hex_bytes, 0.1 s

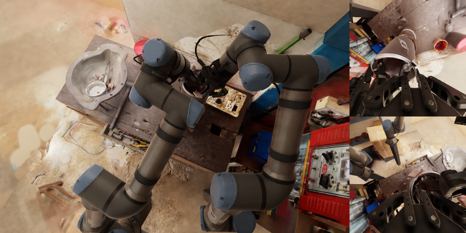R 116 737 294, -37 90 -23, -65 -7 76, 24. L 64 734 378, 37 90 24, -65 7 76, 25. Camera 1248, 0 97 26, 100 0 0

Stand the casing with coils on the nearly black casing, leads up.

7FA80C7FE800800800FFF7F980C801800800800FFF
